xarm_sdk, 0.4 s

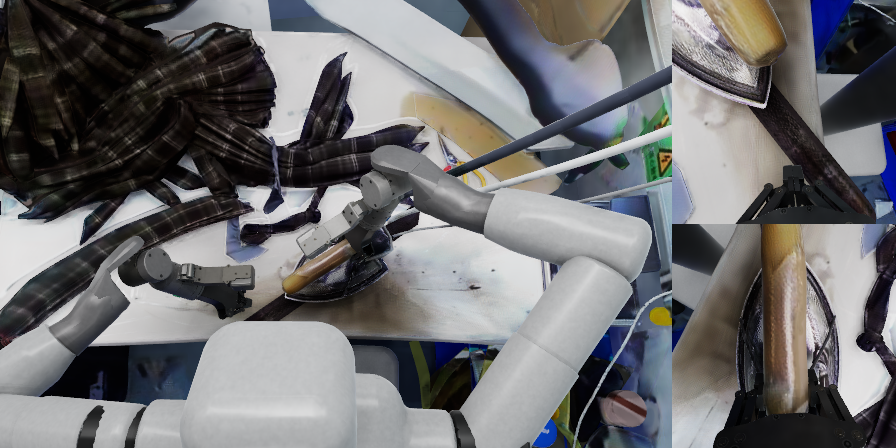R 338 -65 146, -15 23 -96, 84 55 0, 38. L 240 144 60, -10 -59 -80, -99 -2 14, 0. Camera 55 -45 1156, 32 1 -95, 1 -100 0
right.set_servo_cartesian([338.3, -65.1, 146.0, 180.0, -16.2, 123.4])
right.set_gripper_position(445)
left.set_servo_cartesian([240.1, 143.5, 60.1, 170.2, -35.7, -83.1])
left.set_gripper_position(0)

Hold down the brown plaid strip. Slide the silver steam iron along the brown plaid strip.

right.set_servo_cartesian([320.3, -121.2, 146.0, 180.0, -16.0, 114.9])
right.set_gripper_position(0)
left.set_servo_cartesian([240.0, 143.4, 60.0, 170.2, -35.7, -83.2])
